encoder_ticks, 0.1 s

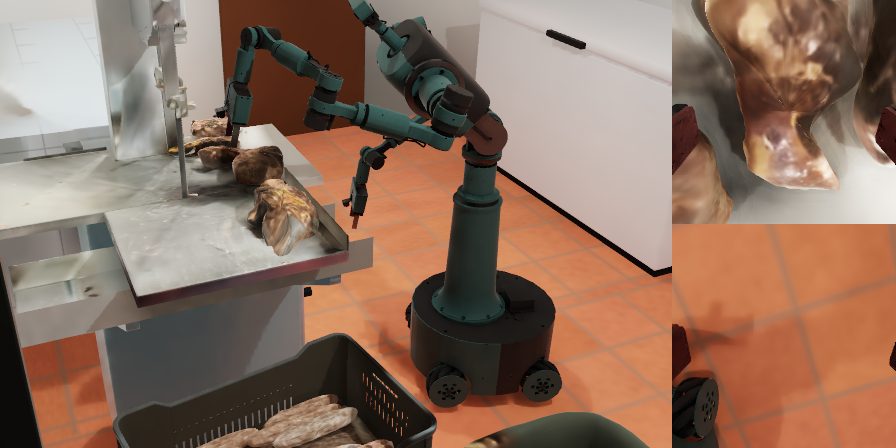R joints 118 -88 74 76 -9 -51 -158, 406 -420 -16, 16 -2 -99, -2 -100 2, 86. L joints -66 85 3 -59 -96 94 -63, 818 212 584, 22 3 -98, 18 -98 1, 75. Base. Camera 724 2300 1410, -8 -88 -47, -100 9 0
3396,1045,2888,2917,1947,1470,249,86,1297,3014,2080,1382,951,3113,1326,75,0,0,2048

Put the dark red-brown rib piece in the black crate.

3396,1045,2888,2917,1947,1470,249,86,1299,3017,2081,1389,949,3114,1330,74,0,0,2048
